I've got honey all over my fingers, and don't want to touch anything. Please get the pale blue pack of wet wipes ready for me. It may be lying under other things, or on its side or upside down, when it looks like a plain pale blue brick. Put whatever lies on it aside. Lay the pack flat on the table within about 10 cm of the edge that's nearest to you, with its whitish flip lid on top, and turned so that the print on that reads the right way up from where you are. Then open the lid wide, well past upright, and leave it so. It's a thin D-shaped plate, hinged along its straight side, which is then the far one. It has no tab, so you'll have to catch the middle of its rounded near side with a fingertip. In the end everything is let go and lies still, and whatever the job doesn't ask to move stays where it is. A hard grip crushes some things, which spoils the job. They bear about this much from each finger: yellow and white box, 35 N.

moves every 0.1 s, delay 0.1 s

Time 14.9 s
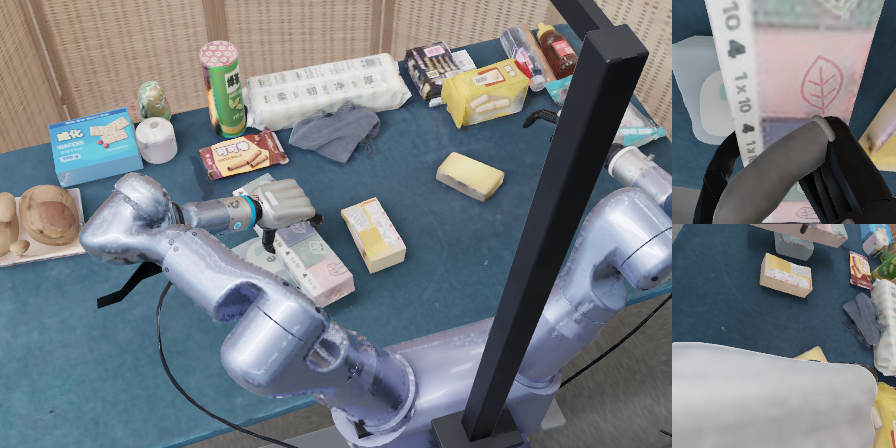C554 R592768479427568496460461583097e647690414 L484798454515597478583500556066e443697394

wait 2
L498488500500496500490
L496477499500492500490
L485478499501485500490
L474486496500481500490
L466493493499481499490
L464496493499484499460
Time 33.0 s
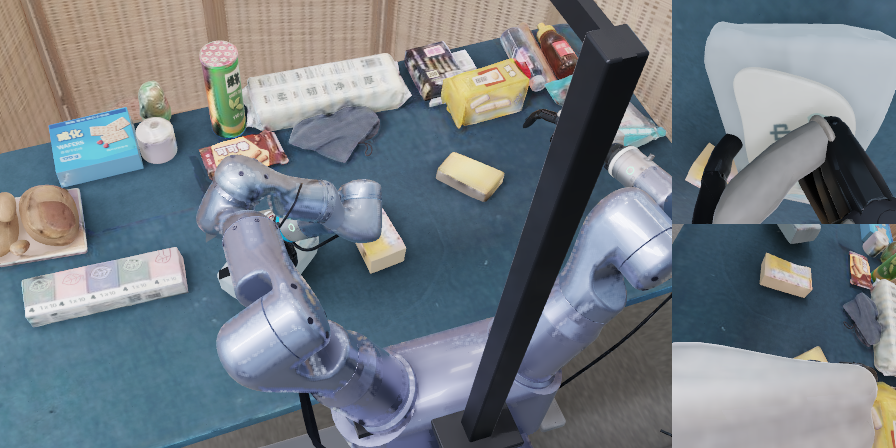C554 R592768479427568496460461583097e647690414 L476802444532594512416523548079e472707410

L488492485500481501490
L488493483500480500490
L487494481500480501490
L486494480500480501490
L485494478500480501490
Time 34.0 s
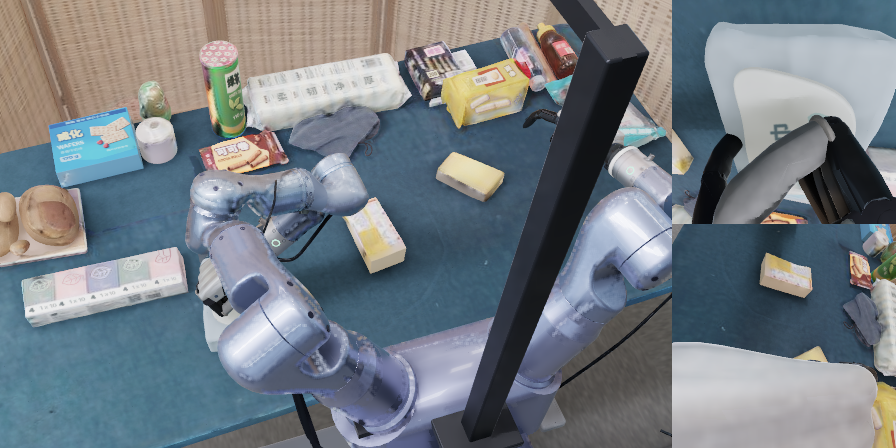C554 R592768479427568496460461583097e647690414 L464798423516594530405523481079e464711407

L483496476500480501490e484491495
L483497475500481501490
L483498474499481500490
L483498475499480500490
L484498476500480500490
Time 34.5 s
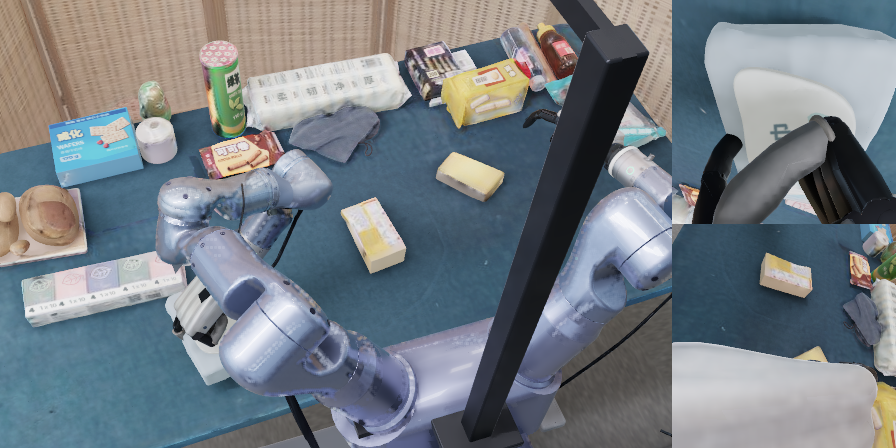C554 R592768479427568496460461583097e647690414 L456797411505594534418523448079e455709402

L484498476500480500490e481492488
L484499476499481500490e482491488
L485500477499481500490
L485500478500480501490
L486500479500480501490
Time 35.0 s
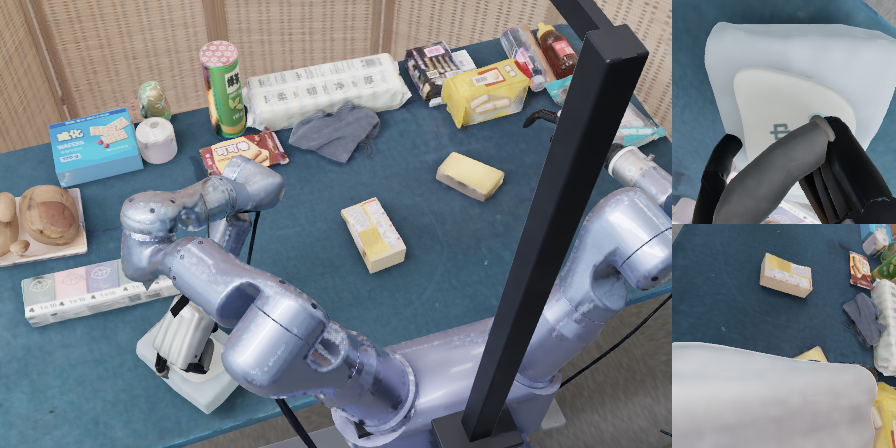C554 R592768479427568496460461583097e647690414 L448797398492594533441522422079e445708394

L487501481500480500490
L488502481500480500490
L488502483500480500490
L489502484500480500490e489496485
L490503486500480500490e491497487
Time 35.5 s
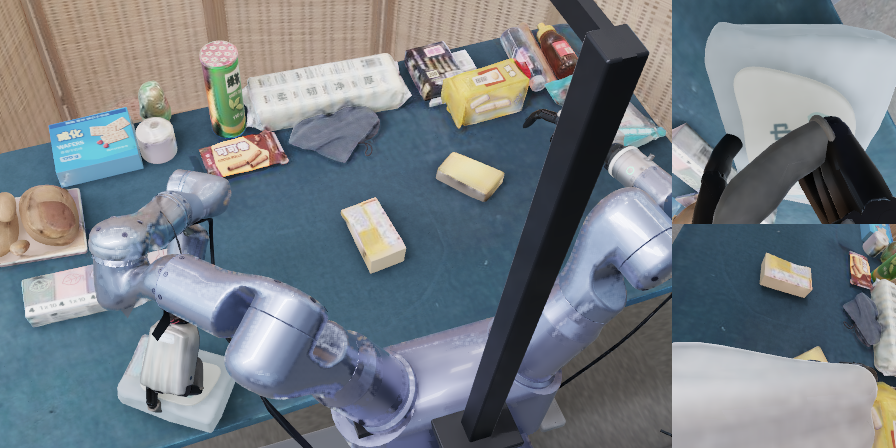C554 R592768479427568496460461583097e647690414 L442799388481594528473522406079e438708385

L491504486500480500490
L492504488500480500490
L493504490500480500490
L495504493500480500490
L496505495500480500490
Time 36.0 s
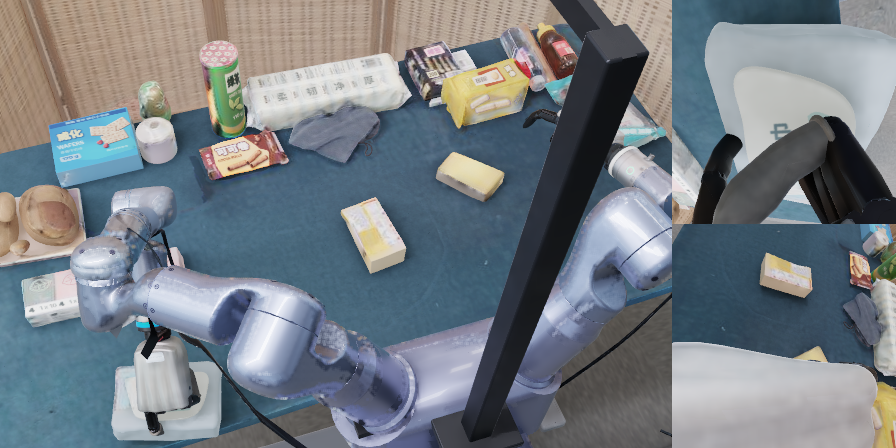C554 R592768479427568496460461583097e647690414 L438802382472594520508523403079e434709379

L499508497500484500490
L500509498500489500490
L501508499500493499490
L500505500500496499490
L500504500
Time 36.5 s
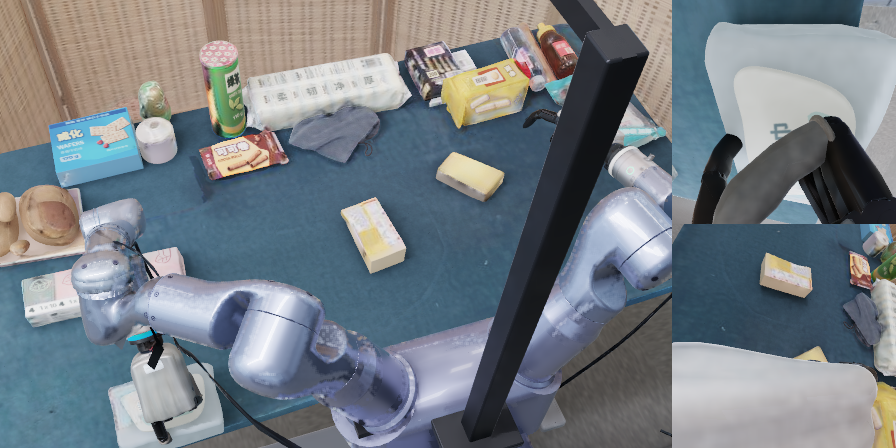C554 R592768479427568496460461583097e647690414 L437806381469594513529523407079e434712377

L501505501
L501506501
L500506501
L500503500
L499500500499501501524
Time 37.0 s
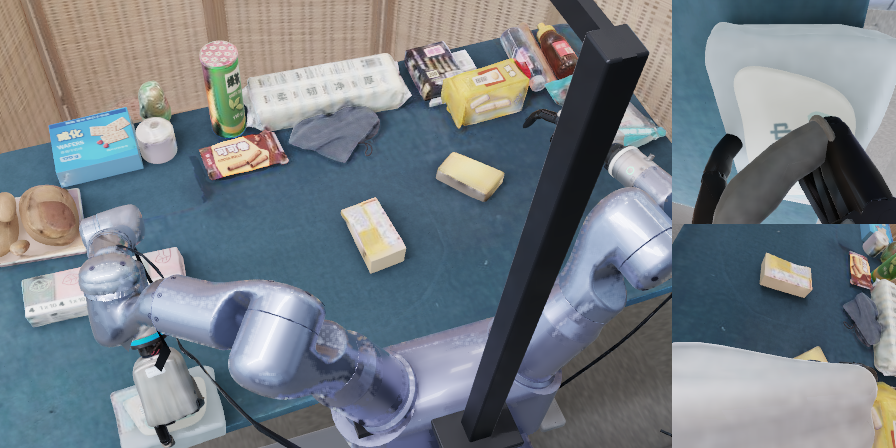C554 R592768479427568496460461583097e647690414 L437809381469594513530523407079e436715378

L499499500499501500524
L500499500500500500516
L500499500500500500505
hold
hold
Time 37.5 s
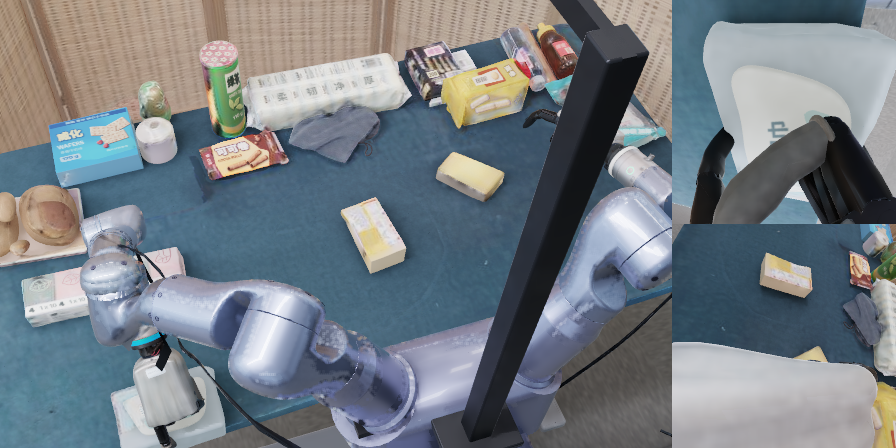C554 R592768479427568496460461583097e647690414 L437809380469594513529522407091e435714377

hold
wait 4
L501492499506501502500
L501484498513502504500
L502481496516502504500
L502482496515502504500
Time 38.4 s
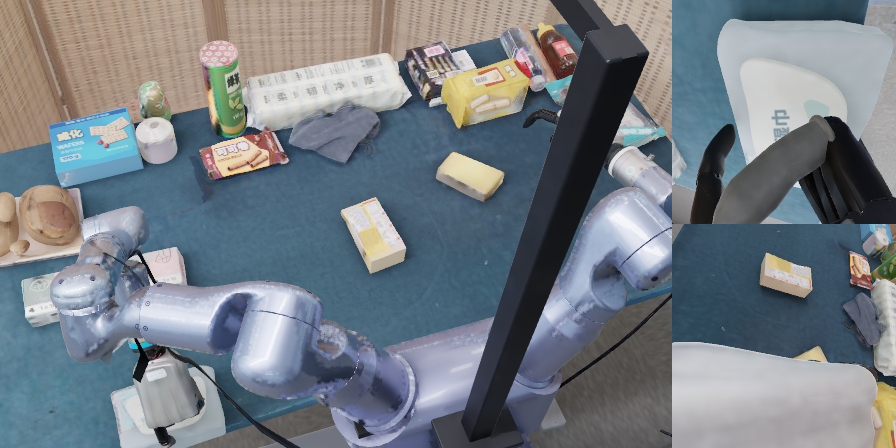C554 R592768479427568496460461583097e647690414 L438805380465591524526534410091e430708368

L505491489514502503491
L506500481514502504491
L502502493508501502500
L497500511
L497490514505499501500
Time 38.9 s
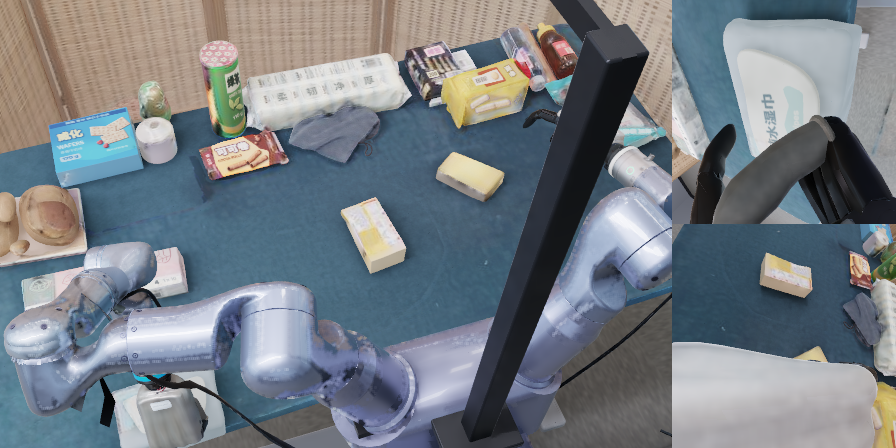C554 R592768479427568496460461583097e647690414 L439802377462582542521552418088e426698348

L501481505507500501500
L500479501508500502500
L500481502509499503500
L499482504509499502500
L498483505509500502500
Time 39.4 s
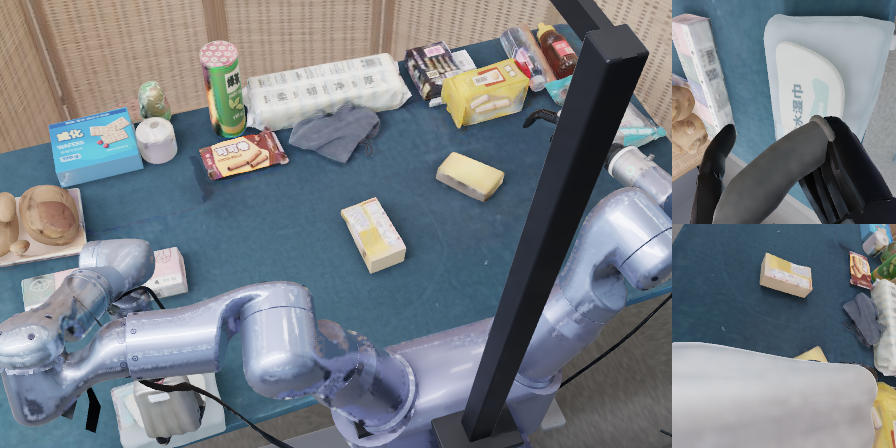C554 R592768479427568496460461583097e647690414 L439793379459575552519563425088e426691341

L500490499509500502500
L503498492509499502500
L502505492509499502500
L501509496509500502500
L499504507509500502500
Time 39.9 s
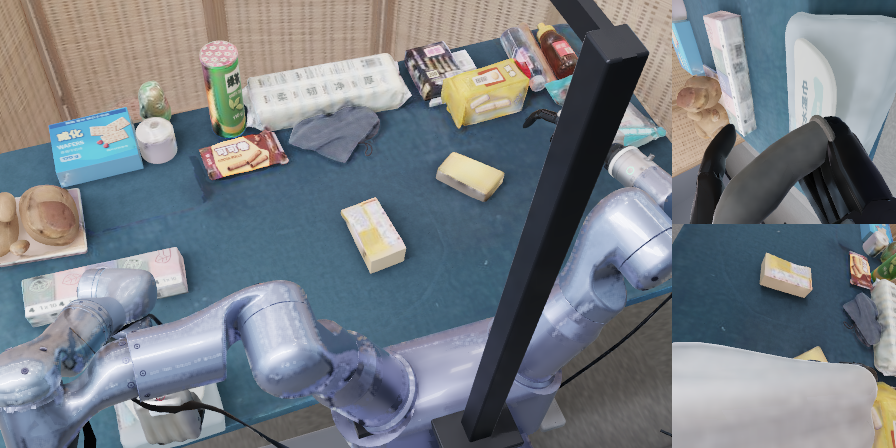C554 R592768479427568496460461583097e647690414 L438790378456563564516575436088e429685329

L498497515508499502500
L496483519509499502500
L497472518509500502500e508484488
L494474522505500501500
L493481527
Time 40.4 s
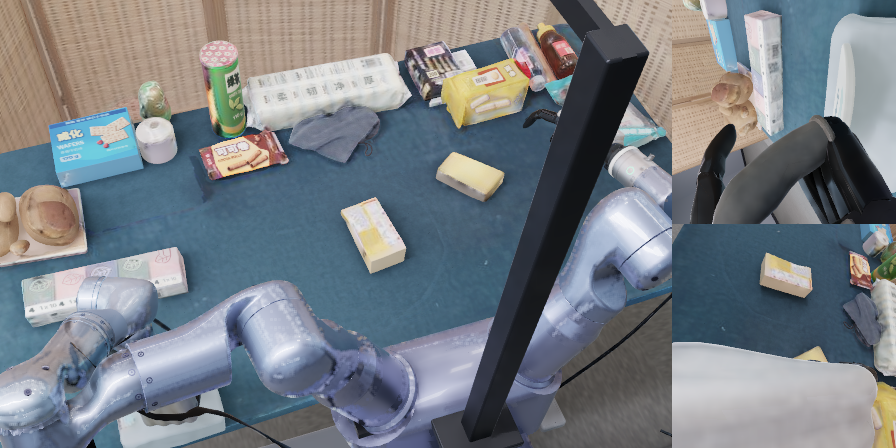C554 R592768479427568496460461583097e647690414 L437784386454552572513584448088e431683325

L495489521
L497496517
L496500517
L496501519
L498502512
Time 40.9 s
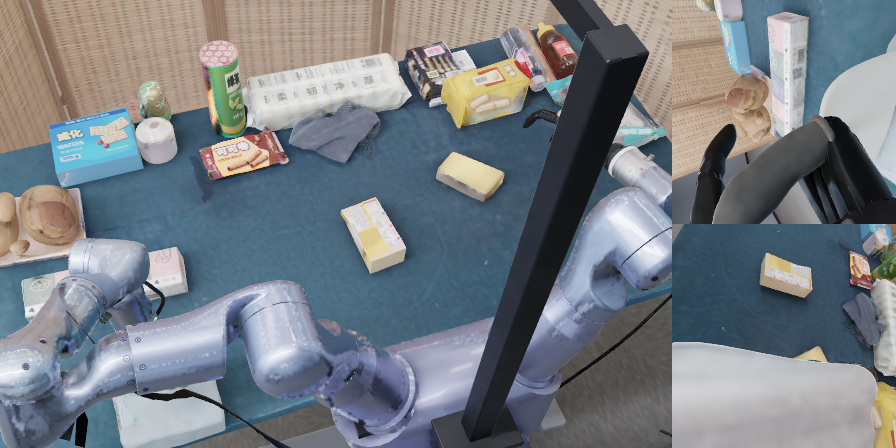C554 R592768479427568496460461583097e647690414 L433779397454551573513585449088e429683332

L499503509
L499505507
L499505506
L499505505
L499504505
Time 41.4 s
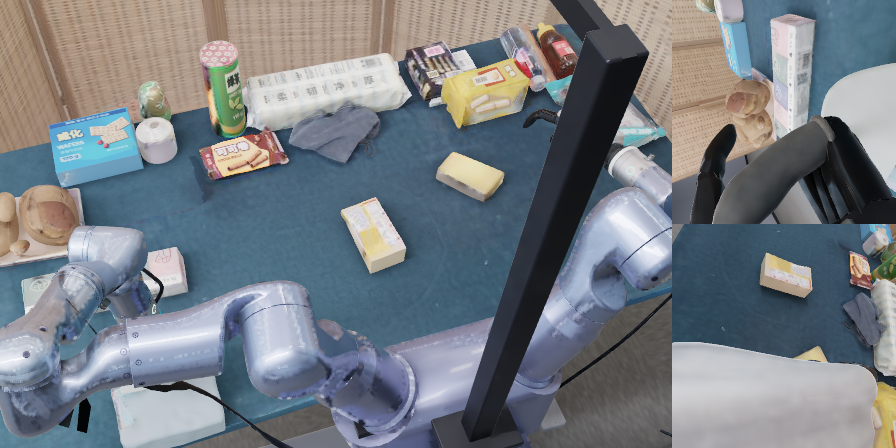C554 R592768479427568496460461583097e647690414 L432781402454551573513585449088e427686337

L499504505
L499504505
L500503503
hold
L501501499
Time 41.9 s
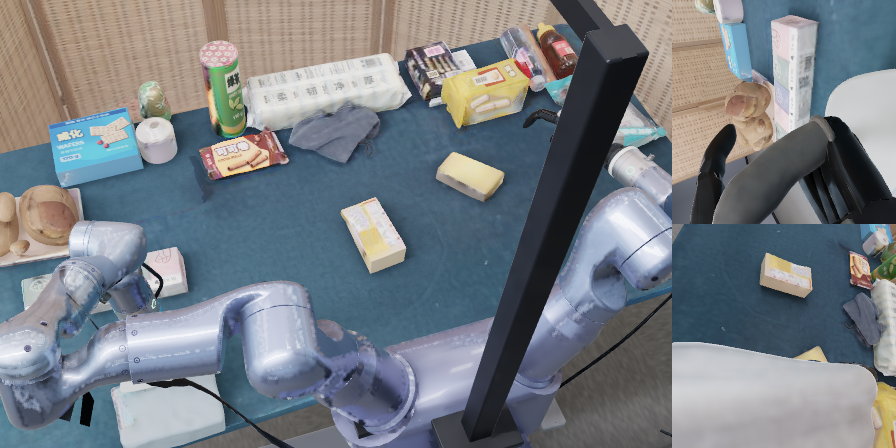C554 R592768479427568496460461583097e647690414 L432782405454551573513585449088e427686339

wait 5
L503481492
L507462484
L516459480
L525463480
L517479488
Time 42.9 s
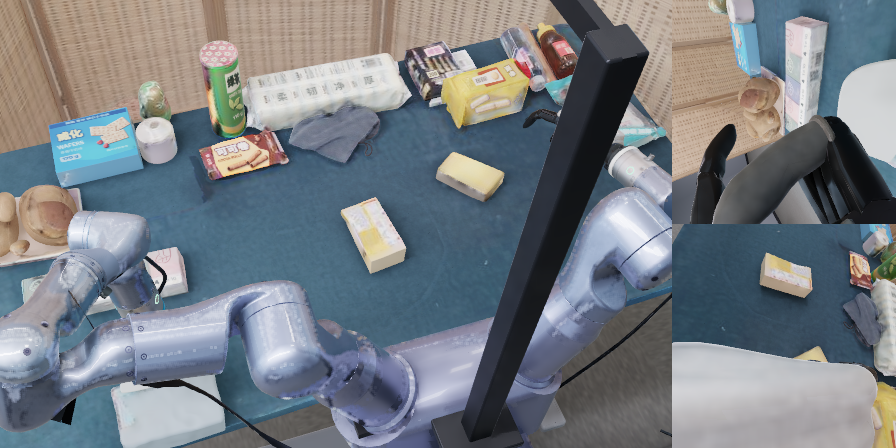C554 R592768479427568496460461583097e647690414 L437769398454551572514585449088e429676334

L504494497
hold
hold
hold
hold
